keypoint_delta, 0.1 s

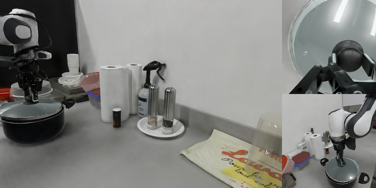R -458 273 767, -4 100 -5, -89 -1 45, 47. Camera 441, 1 30 95, 100 -3 0

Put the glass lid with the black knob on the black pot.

R503507504466500523537501488
